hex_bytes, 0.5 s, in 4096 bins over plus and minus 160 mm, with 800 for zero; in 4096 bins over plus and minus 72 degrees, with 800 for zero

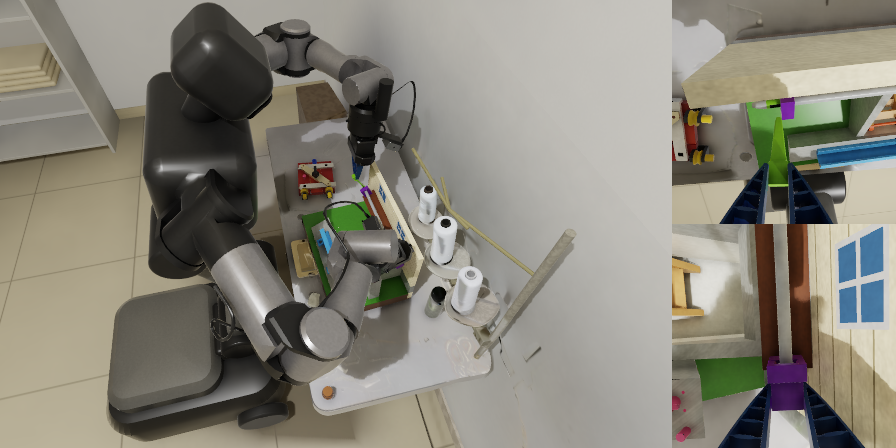R 164 917 547, 37 85 37, 85 -47 24, 22. L 57 855 813, -5 99 -11, 22 -9 -97, 13. Camera 1085, 0 80 59, 100 0 0

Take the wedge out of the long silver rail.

800800800800800800FFF7D477881F7F782A809FFF
